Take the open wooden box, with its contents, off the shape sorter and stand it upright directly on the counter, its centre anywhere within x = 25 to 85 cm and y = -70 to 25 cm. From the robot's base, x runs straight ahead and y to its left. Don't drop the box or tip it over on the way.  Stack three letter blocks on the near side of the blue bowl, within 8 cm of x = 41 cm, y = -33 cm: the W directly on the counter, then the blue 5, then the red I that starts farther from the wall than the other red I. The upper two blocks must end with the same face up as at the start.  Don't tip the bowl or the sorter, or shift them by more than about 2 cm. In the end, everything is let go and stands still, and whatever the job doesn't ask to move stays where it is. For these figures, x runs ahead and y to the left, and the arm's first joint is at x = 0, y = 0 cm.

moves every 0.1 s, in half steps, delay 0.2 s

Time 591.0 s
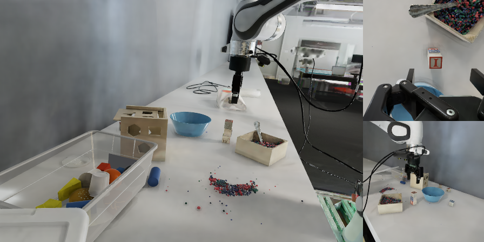C517 R553554482501600500473500404088e621450391

hold
hold
hold
hold
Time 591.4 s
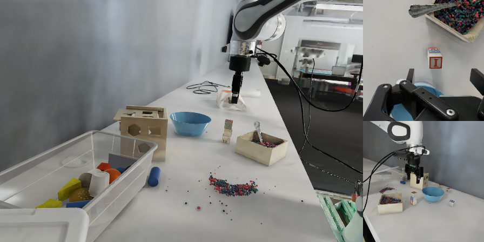C517 R553554482501600500473500404088e621450391

hold
hold
hold
hold
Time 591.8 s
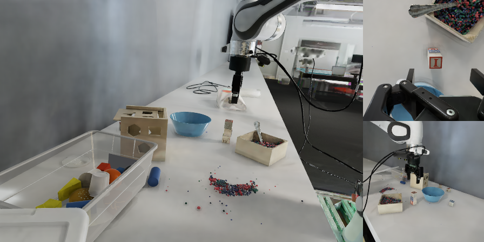C517 R553554482501600500473500404088e621450391

done
